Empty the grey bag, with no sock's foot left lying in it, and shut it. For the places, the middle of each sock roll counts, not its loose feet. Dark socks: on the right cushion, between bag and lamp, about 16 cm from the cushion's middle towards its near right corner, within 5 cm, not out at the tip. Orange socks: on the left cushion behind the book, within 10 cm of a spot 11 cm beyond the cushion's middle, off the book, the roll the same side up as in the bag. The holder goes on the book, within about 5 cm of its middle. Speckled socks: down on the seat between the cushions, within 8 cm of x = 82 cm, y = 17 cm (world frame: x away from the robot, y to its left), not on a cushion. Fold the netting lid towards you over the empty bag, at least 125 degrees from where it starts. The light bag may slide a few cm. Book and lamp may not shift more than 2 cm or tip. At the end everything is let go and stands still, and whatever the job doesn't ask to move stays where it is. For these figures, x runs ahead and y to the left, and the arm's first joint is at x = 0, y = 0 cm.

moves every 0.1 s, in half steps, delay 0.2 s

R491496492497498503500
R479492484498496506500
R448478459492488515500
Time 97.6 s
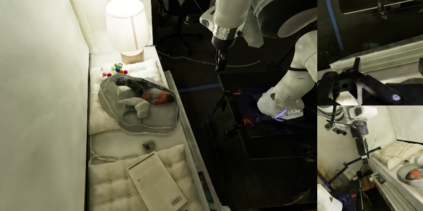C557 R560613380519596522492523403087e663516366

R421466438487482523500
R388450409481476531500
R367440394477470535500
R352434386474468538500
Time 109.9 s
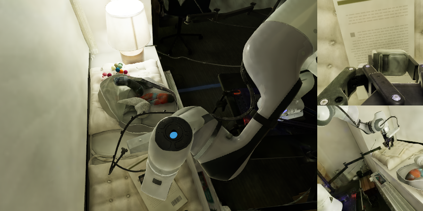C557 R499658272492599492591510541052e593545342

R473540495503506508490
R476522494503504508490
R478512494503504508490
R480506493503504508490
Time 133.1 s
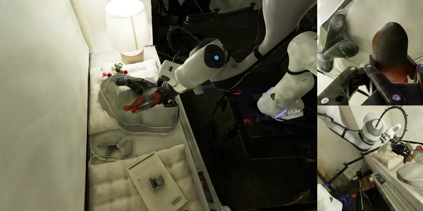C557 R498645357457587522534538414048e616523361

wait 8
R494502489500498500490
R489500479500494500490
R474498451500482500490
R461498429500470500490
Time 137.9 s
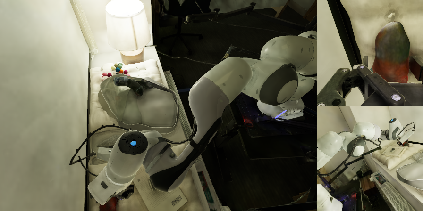C557 R451670257464588468593538501065e575591338

R505484504
R511472509
R523442525
R534416543501504496500
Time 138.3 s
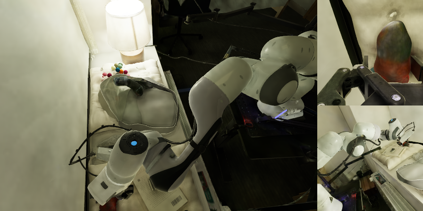C557 R451668256463587467592539500065e575589338

R538390581498518493500
R541376611495528490500
R546380644492540488500
R552392665491546486500
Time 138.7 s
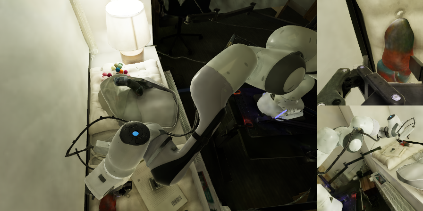C557 R450655262460585467591541494065e575577344

R556418682491552486500
R559440690489554488500
R562468693488554487500
R563486694486554488500
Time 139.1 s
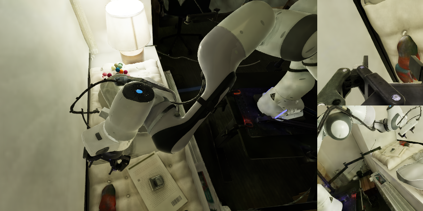C557 R449639286455585472588537469065e580558355

R560498692486554488500
R559502688485554490500
R557500681485554490500
R555498676484554491500
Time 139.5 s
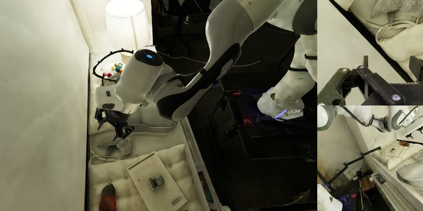C557 R450638316451585479577531444065e586547364

R552496674484554491500
R549496671484554491500
R546496669485554492500
R543496666485554492500
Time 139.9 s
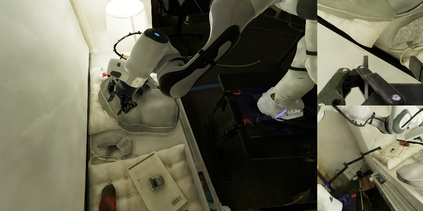C557 R453638346449585487559523422065e591541371

R540496663483552493500
R537498661483552493500
R535498642484546494500
R533500623485542492500
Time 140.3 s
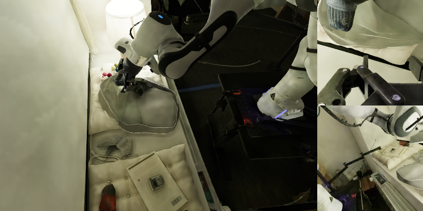C557 R454638375448585495535516408065e594538377

R532502579488530492500
R528500546490522494500
R525500511492512493500
R521500492495506493500
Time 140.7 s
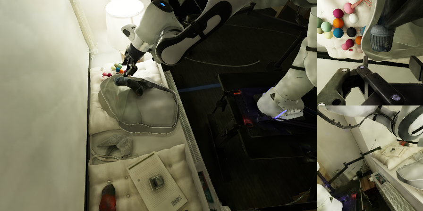C557 R456638394448585501517511402065e595538381

R520500483495502493500
R520500483495500493500
R520500483497500495500
R519500482498500493500
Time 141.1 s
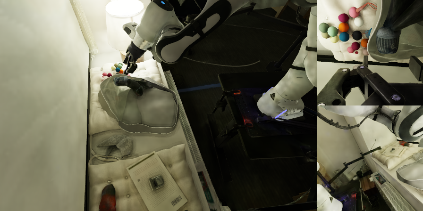C557 R456638395448585501515510402065e595538381

R519500482497500495500
R516500485
R514500491
R510502498
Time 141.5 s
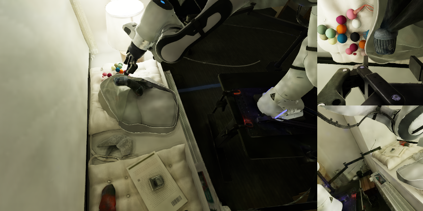C557 R458637393450586500515509401065e596537381

R506502502
R502502504
R499500504
R496500502
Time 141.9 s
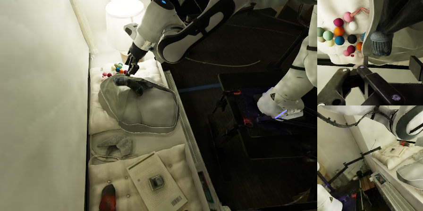C557 R459638393450587500515508401065e596537381

R496498502
R496500499
R496500499
R496500499
R496500502
R496500502
R490510502
R485518502
R467546501500498500500
R451572502502496501500
R438590501
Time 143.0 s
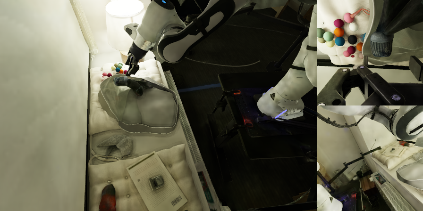C557 R459639393451587500515508401065e595538381

R428596500
R429586502505496504500
R432574504505496504500
R441558507506496505500
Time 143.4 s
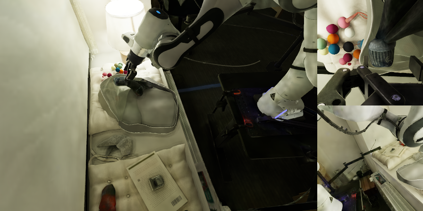C557 R454650392452588498515506401065e589544383

R448546508506496505500
R459532507507496504500
R468520506507496504500
R473512506507496504500
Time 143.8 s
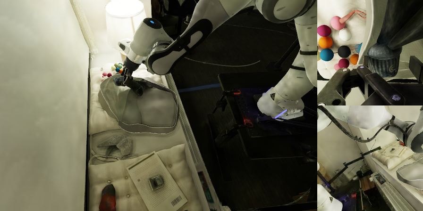C557 R450657392452588497515505401065e584551384

R479510506507496504500
R482510505507496504500
R485512505507496504500
R486512504506498502460
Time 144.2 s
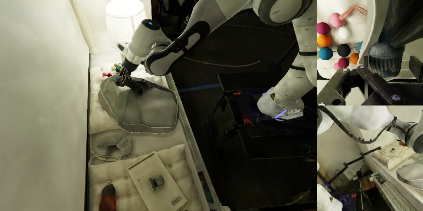C557 R448657392451587497515506401065e583553383

R487510502504498501460
R490506502502500501460
R496502502502500501460
R502488501500500500460
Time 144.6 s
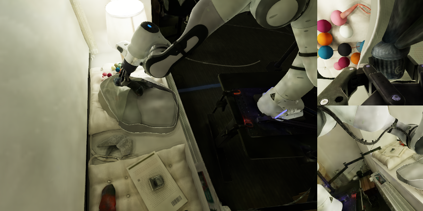C557 R446659393451587499517509402046e582554383

R506476502500500500460
R516450503500500500460
R527426505500500500460
R548406513
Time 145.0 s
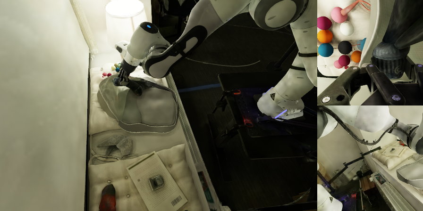C557 R445658393450586499517509402044e582554383

R569394518
R577412515498500493490
R580432506497500492490
R568460496495498490490
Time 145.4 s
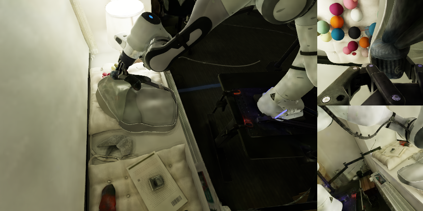C557 R446645397447584501515511402044e586549383

R557482486495498490490
R547494486495498490490
R542496486495498490490
R537494488494498492490
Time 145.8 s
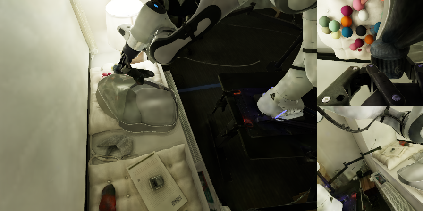C557 R450641398447585501515511402044e590543383

R536492489495498493490
R532490491495498493490
R524492494
R514494496
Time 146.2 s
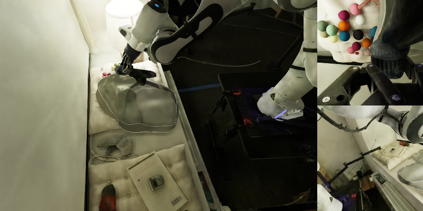C557 R453641396449586500516509402044e592542383

R504498498
hold
R494506500
R493504502
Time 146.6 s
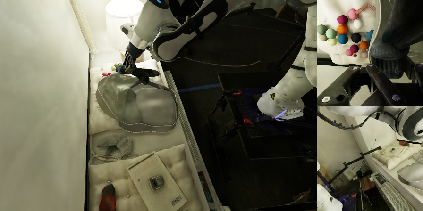C557 R456639396451587499517508402044e594540383

R493502502
R493502502
R492502501
R492502501
R492502501
R492502501
R501504511502498501490
R508504521504496501490
R533506548508490499490
R557508569514486499490
R584512590518480497490
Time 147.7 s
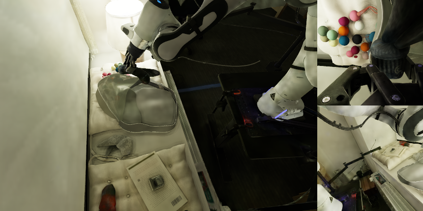C557 R456640398451587499519510402044e594540385

R603508598521478497490
R601520591518478497490
R592532581518480497490
R560558559513486501490
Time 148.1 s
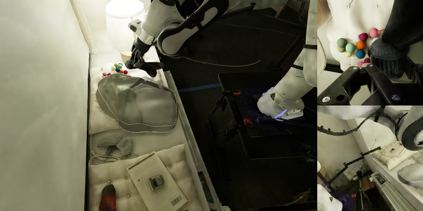C557 R466644414453588502529517406044e597539390

R534580540510490501490
R507592522506494502490
R487598515
R481584513
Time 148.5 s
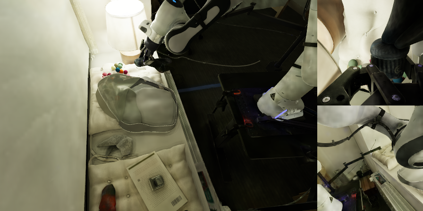C557 R474654422455589503534520408044e598540395

R478564516505498504490
R479542511505498504490
R482528508506498502490
R486514507506498502490
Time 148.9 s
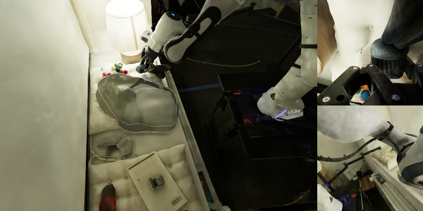C557 R474666423455589502534519408044e594546398

R488506505507498504490
R490502505507498504490
R490500505507498504490
R492500503506498502516
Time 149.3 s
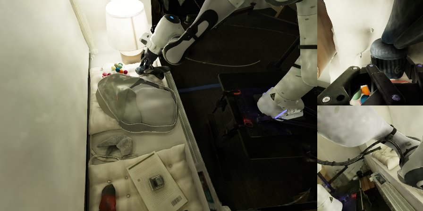C557 R473668424455589502534519408044e593548399

R493498505506498502516
R495500503504500501516
R496500502502502501510
hold
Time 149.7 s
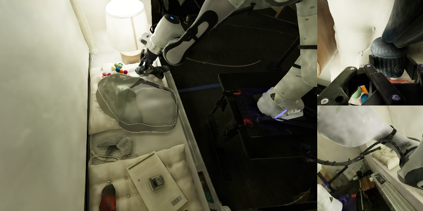C557 R472667424454589503536522409059e592548398

hold
hold
hold
hold
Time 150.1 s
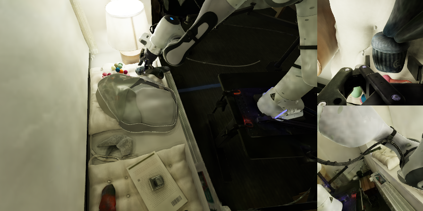C557 R472668424453588504535522409060e592548398

R506488500
R511476499
R527444494499504502460
R540412488497506500460
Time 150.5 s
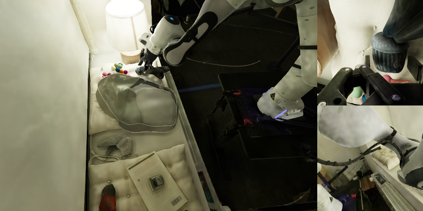C557 R471667424453588504534522409060e593547398

R545392467487524499460
R550384446480538498460
R549386420464558498463
R545392404454572497473
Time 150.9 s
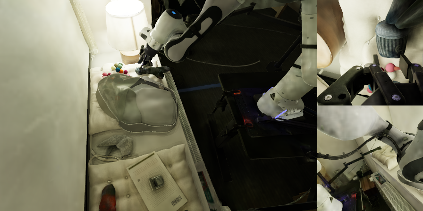C557 R471656423451587506525520405026e596542394

R535410408443580498483
R528428420436582497493
R519448436430580497500
R511462448428578500500
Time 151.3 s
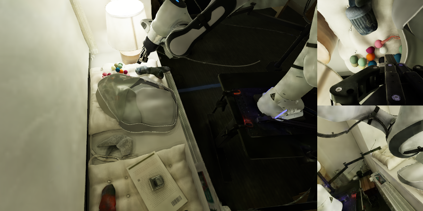C557 R471641410450586502487495401000e602534386

R501468448426578502500
R492468442425576503500
R488466438425576503500
R485462439424576505500
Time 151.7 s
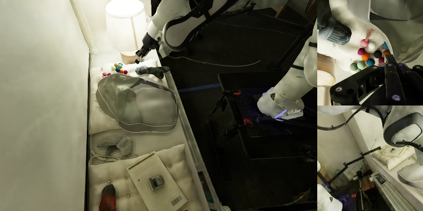C557 R470636405446584494450462422000e604531383

R482462442422576504500
R481464446422574504500
R478476462419570501500
R474490475416564498500
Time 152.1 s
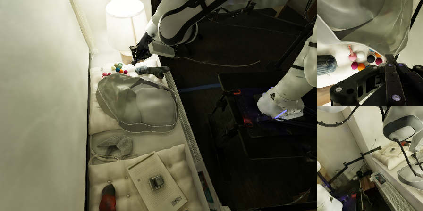C557 R466632397440578486428439466000e603531383

R468508494410556496500
R462524504405550493500
R454532510402546493500
R450532512400546495500
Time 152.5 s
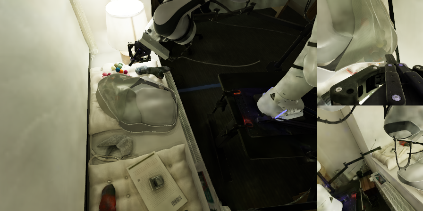C557 R463632396434572476425437517000e602534386

R445530508402548496500
R442526505402548496500
R442520502411546499500
R442516502418544500500
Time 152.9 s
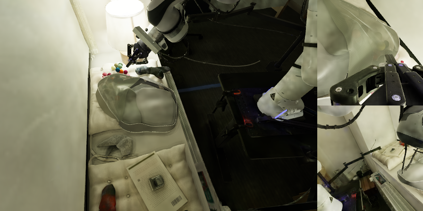C557 R458639400429561464433458561000e597541394

R438522504436532503500
R432530507452522503500
R437526505469512505500
R441522504478506507500
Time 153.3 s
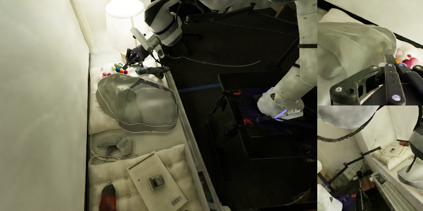C557 R451646403424552461446482582000e592550400

R454506497485502508500
R468492491489500506500
R479482487492498506500
R485478487492498506500
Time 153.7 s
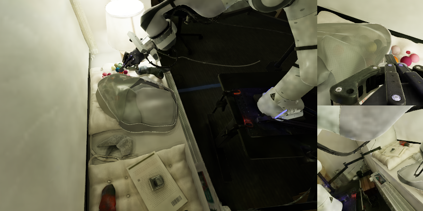C557 R446652405422549461449487585000e588557402

R489478485492498506500
R492482485492498503500
R495484488492498503500
R497490492495500503500
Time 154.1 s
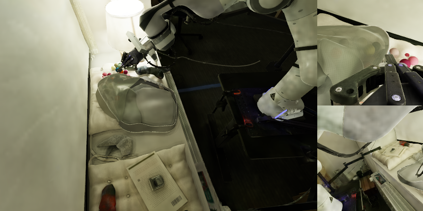C557 R444650404422548460449487585000e587558403

R498494496
R498496499
hold
hold
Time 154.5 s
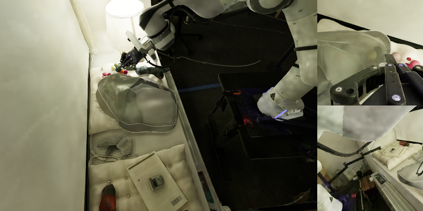C557 R444649403421546459449489585000e587558403

hold
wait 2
R496510499
R488518495
R474536490
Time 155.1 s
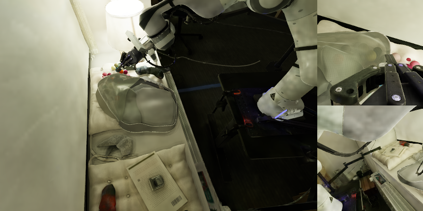C557 R444649403421546459449489585000e587559403

R462548488
R454554483
R448554481
R448548481
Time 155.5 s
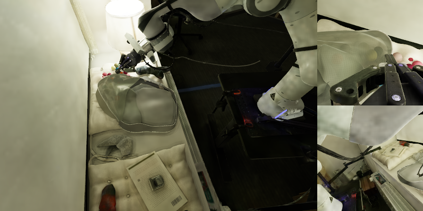C557 R441653402421545458449490585000e585563403

R449540482
R455534484507500498500
R458528487505500497500
R470522495505502494500
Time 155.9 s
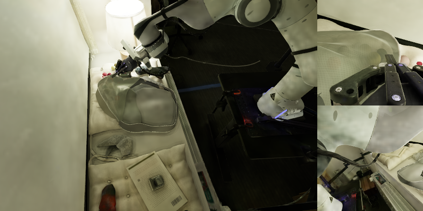C557 R435658397421543457448490585000e581570401

R480516501505502494500
R489502501502502494500
R496490499501500496500
R504474493497498495500
